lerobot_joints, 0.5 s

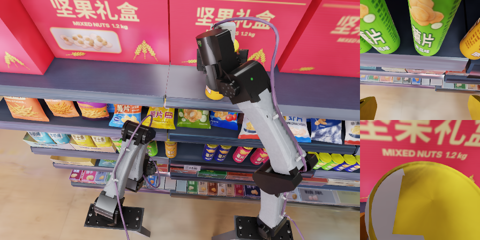R joints 44 115 149 -65 49 16, 413 -54 786, 93 -16 -34, -12 -98 15, 84. L joints -15 159 24 86 -13 -14, 290 240 156, 68 5 -73, 7 -100 0, 83. Camera -85 46 1173, 55 2 -84, 7 -100 2
{"right_j1.pos": 43.9, "right_j2.pos": 114.6, "right_j3.pos": 148.6, "right_j4.pos": -65.5, "right_j5.pos": 49.2, "right_j6.pos": 15.7, "right_grip.pos": 91, "left_j1.pos": -15.0, "left_j2.pos": 159.2, "left_j3.pos": 24.1, "left_j4.pos": 86.3, "left_j5.pos": -13.0, "left_j6.pos": -14.1, "left_grip.pos": 89}

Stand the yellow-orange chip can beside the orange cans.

{"right_j1.pos": 43.9, "right_j2.pos": 110.3, "right_j3.pos": 143.9, "right_j4.pos": -58.9, "right_j5.pos": 49.3, "right_j6.pos": 17.9, "right_grip.pos": 91, "left_j1.pos": -15.0, "left_j2.pos": 159.2, "left_j3.pos": 24.1, "left_j4.pos": 86.3, "left_j5.pos": -13.0, "left_j6.pos": -14.1, "left_grip.pos": 90}
